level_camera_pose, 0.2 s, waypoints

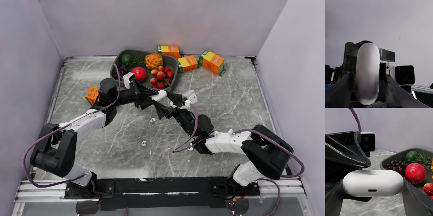R 5 697 484, -62 -34 71, 72 11 69, 68. L -22 701 495, 94 5 32, -3 -97 22, 38. Camera 961, 1 85 53, 100 -1 0
R501674371438466571572511569068 L495675374594505532497403522038

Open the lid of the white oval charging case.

R502673371439464571572512568027 L494675376592506539497403522038
